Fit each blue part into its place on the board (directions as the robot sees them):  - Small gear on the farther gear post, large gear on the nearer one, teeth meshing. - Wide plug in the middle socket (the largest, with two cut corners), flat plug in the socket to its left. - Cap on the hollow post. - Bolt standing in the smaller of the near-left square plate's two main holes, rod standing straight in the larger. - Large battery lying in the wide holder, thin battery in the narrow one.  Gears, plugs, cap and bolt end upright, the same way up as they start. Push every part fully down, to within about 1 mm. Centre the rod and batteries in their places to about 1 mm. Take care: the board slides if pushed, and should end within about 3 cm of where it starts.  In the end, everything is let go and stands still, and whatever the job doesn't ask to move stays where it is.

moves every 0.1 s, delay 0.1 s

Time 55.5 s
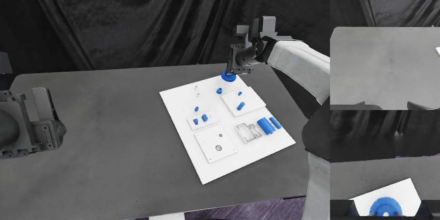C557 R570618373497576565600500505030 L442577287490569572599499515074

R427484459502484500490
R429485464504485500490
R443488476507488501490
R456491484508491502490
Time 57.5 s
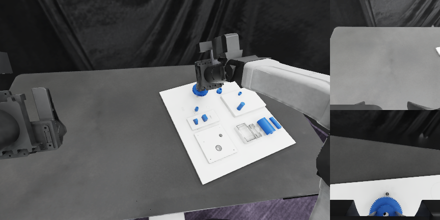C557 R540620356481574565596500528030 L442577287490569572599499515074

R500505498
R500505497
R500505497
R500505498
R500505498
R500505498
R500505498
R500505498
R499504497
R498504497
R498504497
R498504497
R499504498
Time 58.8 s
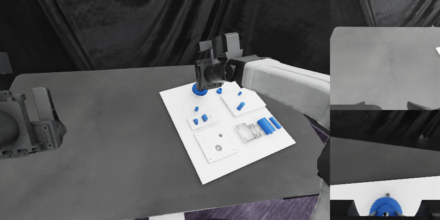C557 R539620356481574565596500528030 L442577287490569572599499515074

R499504498
R500504498
R501504498
R501504498
R501504498
R501504498
R501504499
R501503499
R501503499
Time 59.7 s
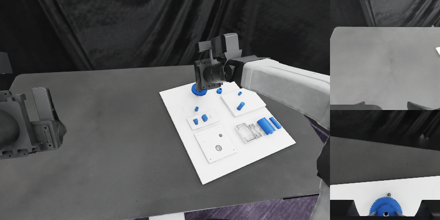C557 R539620356481574565596500528030 L442577287490569572599499515074

R501503499
R501503499
R500503499
R500502500
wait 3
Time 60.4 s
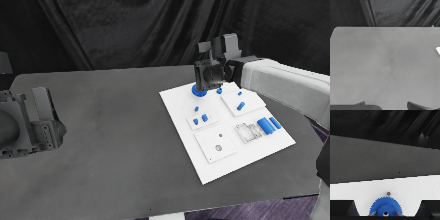C557 R539621356482574564596500528030 L442577287490569572599499515074

hold
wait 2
R500506500498500499490
R500512499497500499490
R500513500497500499490
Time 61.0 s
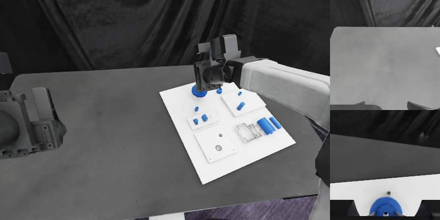C557 R539622355482575563596500528030 L442577287490569572599499515074

R500508501
R499502503
R499502503
R499504503
R499506503499500500490
R499506503
R499506503
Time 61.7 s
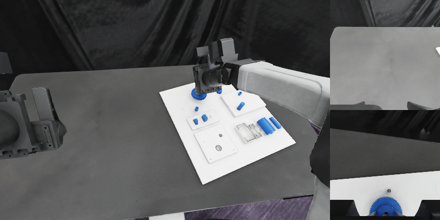C557 R539625355482577561596500528030 L442577287490569572599499515074

R500505502
R500503501
hold
R500497500
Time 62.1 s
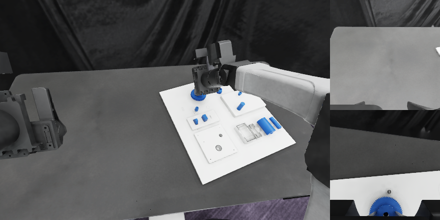C557 R539627355483578561596500527030 L442577287490569572599499515074

R500496500
R500496500
R500496500
R500496500
R500497500
R500497500
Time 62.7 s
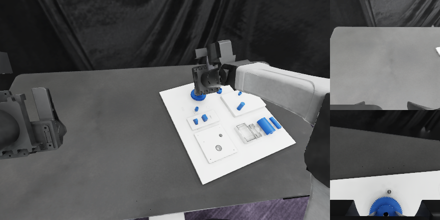C557 R539627355483578561596500527030 L442577287490569572599499515074

R500497500
R500500501501499500490
R500502501502499501490
R500504501
R500506501503499501490
R501508501504500501490
R501509502505500501490
R501506502504500501490
R501503502503500501490
R500502501503499501490
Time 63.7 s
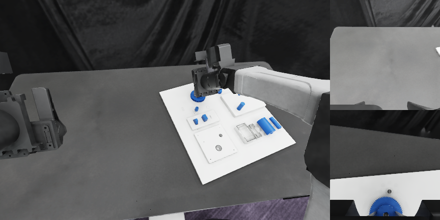C557 R539629355483577562596500527030 L442577287490569572599499515074

R500501501503499501490
R500501501503499501490
R501501502503500501490
hold
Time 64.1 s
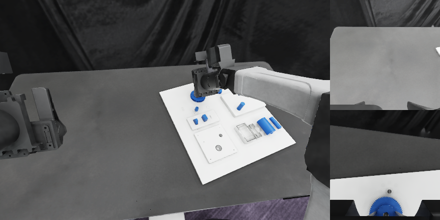C557 R539629355482576562596500527030 L442577287490569572599499515074

hold
hold
hold
hold
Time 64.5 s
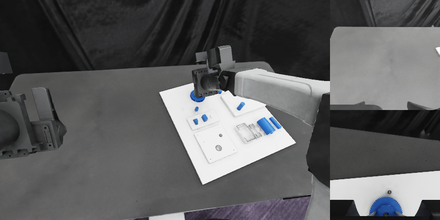C557 R539629355482575563596500527030 L442577287490569572599499515074

hold
R500500500500499500517
R500501500500499500517
R499500500500500500516
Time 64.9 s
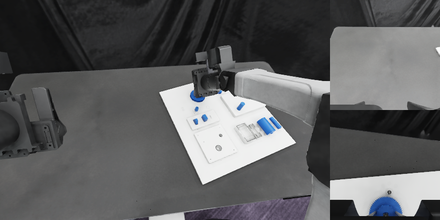C557 R539629355482575564596500527031 L442577287490569572599499515074

R498498501
R499498502
R500498502
R499498502
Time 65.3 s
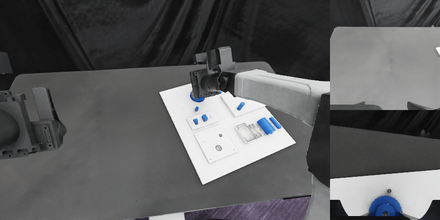C557 R539630355482575563596500527047 L442577287490569572599499515074

R499498502
R499498502
R499486502
R499474502
R499465502
R500458501
R513460501499502500484
R526462502498505500484
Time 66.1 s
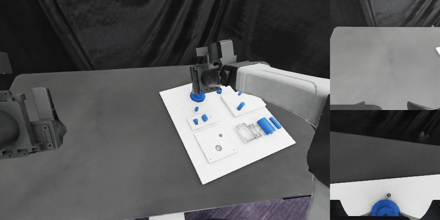C557 R539625357482575564596500527043 L442577287490569572599499515074

R546472507497509499493
R565480511496513499508
R567492511496514499500
R558501509495512499500
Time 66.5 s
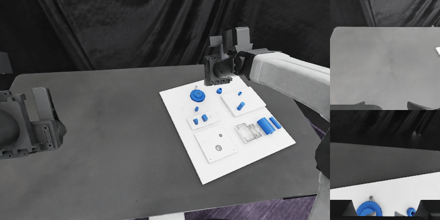C557 R551618361488575565598500518032 L442577287490569572599499515074

R532514502495506499500
R513524497495502499500
R502528494495500499500
R499528494495499499500
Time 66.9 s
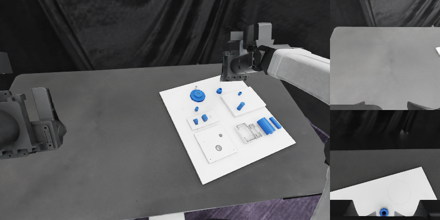C557 R564618363494576565600500509032 L442577287490569572599499515074

R499522497497499499500
R499516499
R498512500
R498511500
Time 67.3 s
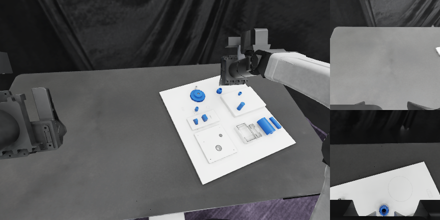C557 R564622362494577563600500509032 L442577287490569572599499515074

R499511500
R498511499
R499511499
R499509498
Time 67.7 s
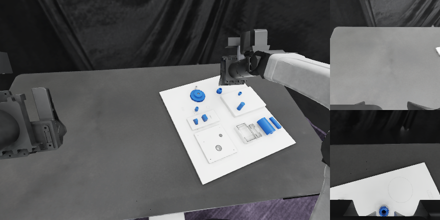C557 R564623362494577564600500509032 L442577287490569572599499515074

R498504499
hold
R499498501
R499498501
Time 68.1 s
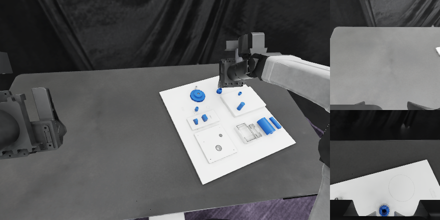C557 R564625362494578562600500510032 L442577287490569572599499515074

R500498501
R500498501
R500498501
R500498501
R500498501
R500498501
hold
R500504501
R499511501
R499515501
R499519499
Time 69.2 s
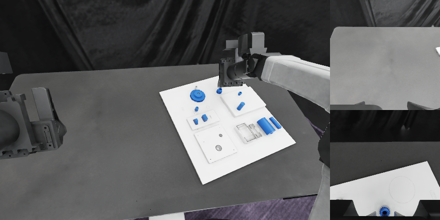C557 R564625363494577564599500510032 L442577287490569572599499515074

R500517497
R500512496
R500507497
R500505498
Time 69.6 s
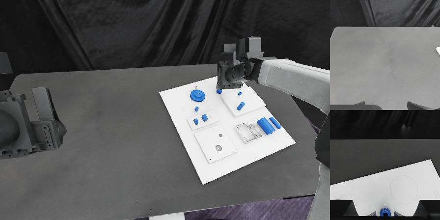C557 R563628363494577563599500510032 L442577287490569572599499515074

R501505497
R501506497
R501506497
R500504498
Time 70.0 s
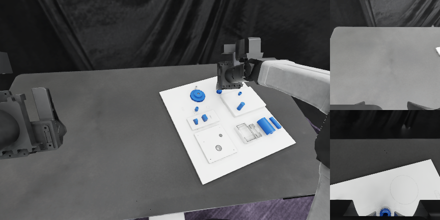C557 R563628362494577563599500510032 L442577287490569572599499515074

R500502499
hold
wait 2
R500501500499500500468
R500500500499500501468
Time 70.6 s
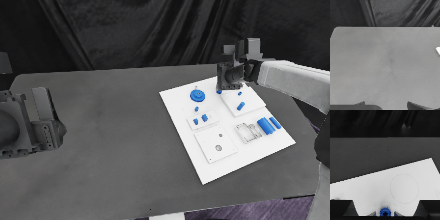C557 R563629362494578563599500510032 L442577287490569572599499515074

R500499500499500501482
R500499500499500500488
R501499500499500500488
R501499500500500500488
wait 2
R501487500
R501476500
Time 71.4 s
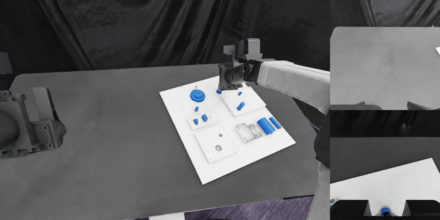C557 R563629362494578563599500510013 L442577287490569572599499515074

R501468500
R501465499
R500463496
R499459495
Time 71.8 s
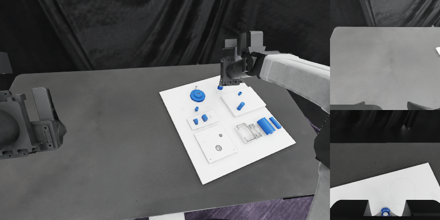C557 R563624363494578562599500510013 L442577287490569572599499515074

R484459497500497500490
R468461499501494500490
R448472500501490500490
R436488499500488500490
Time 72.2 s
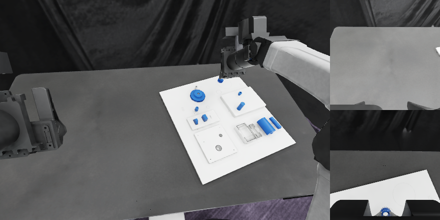C557 R558613365492577564599500514013 L442577287490569572599499515074

R444508497497489499490
R458522495495492498490
R482525494495497498490
R497521496
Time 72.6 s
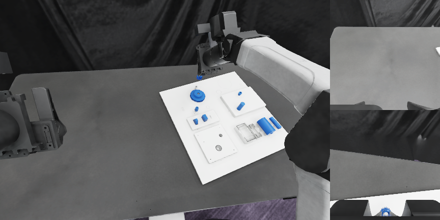C557 R538615366483577562596500527013 L442577287490569572599499515074

R505511499
R505509499
R505505501
R504502503
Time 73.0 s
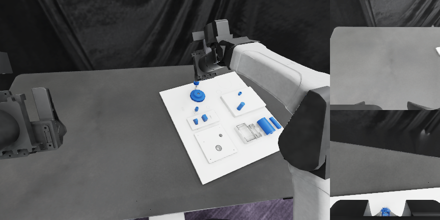C557 R537620364483579559596500528013 L442577287490569572599499515074

R503498505503501501490
R503498505504501501490
R504498505503501501490
R504498504503501501490
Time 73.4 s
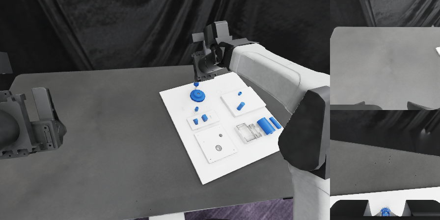C557 R537621364483579559596500528013 L442577287490569572599499515074

R504495505503501501490
R504494504503501501490
R504493503
R503492502
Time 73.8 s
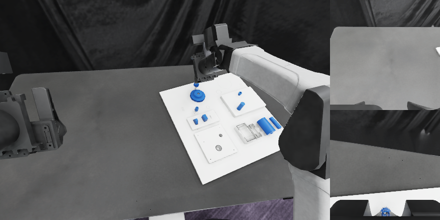C557 R537622365483579559596500527013 L442577287490569572599499515074

R501491501
R499491501
R499491500
R499491500
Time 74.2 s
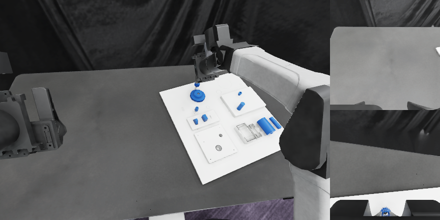C557 R538623365484578560596500527013 L442577287490569572599499515074

R499492500
R499494500
R500497500
hold
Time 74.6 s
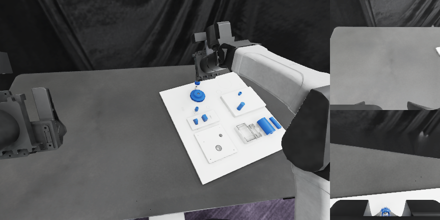C557 R538620366483577561596500527013 L442577287490569572599499515074

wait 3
R500507499498500499490
R500514498497500499490
R500516498497500499490
R500517498496500499490
R500518498496500499490
R500519498496500499490
R500521498496500499490
R500523498495500499490
R500523498495500499490
R500523498496500499490
R500523498495500499490
R500523498495500499490
R500523498496500499490
R500523498496500499490
R500521498496500499490
R500516499497500499490
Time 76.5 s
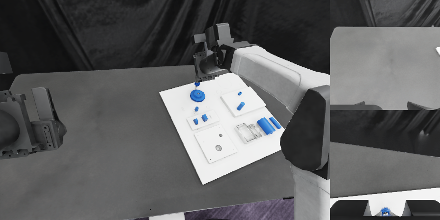C557 R538622365483578560596500527013 L442577287490569572599499515074

R500508500
hold
R499497501
R499497501
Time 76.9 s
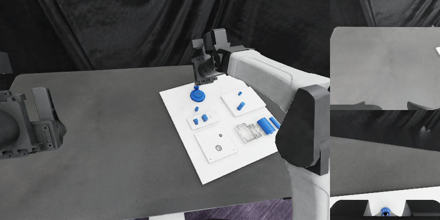C557 R538627365484580558596500527013 L442577287490569572599499515074

R499497501
R499497500
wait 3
R500501499
R500503499501500500490
R499506498
R499508498502500501490
R499509498503500501490
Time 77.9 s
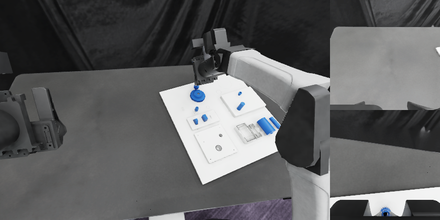C557 R538626365484580558596500527013 L442577287490569572599499515074

R499507499504500501490
R499501499504500501490
hold
hold
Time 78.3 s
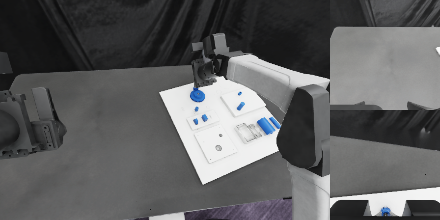C557 R538629365484578560596500527013 L442577287490569572599499515074

R499500498
R500500498
hold
hold
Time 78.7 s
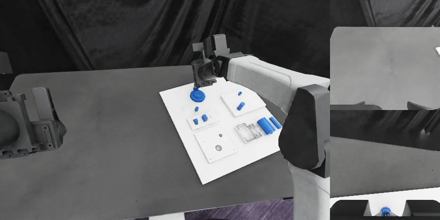C557 R538629365483578561596500527013 L442577287490569572599499515074

hold
hold
hold
R500500498499500500517
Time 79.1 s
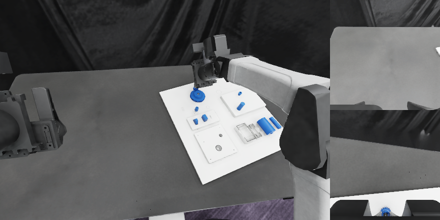C557 R538629365483577561596500527013 L442577287490569572599499515074

R500500499499500500517
R500500499499500500517
R500500499
hold
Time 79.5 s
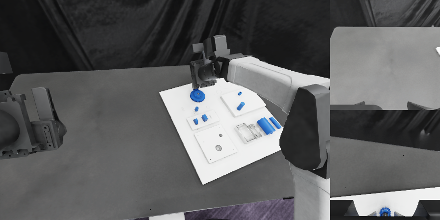C557 R538629365483577561596500527031 L442577287490569572599499515074

hold
R500487499
R500475499
R500464500
R499453504
R516455501500504500500
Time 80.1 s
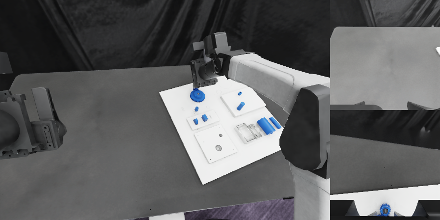C557 R538627364484579559596500527030 L442577287490569572599499515074

R533462495497507500500
R558473488493512499500
R579481486491516499500
R590485485490518499500
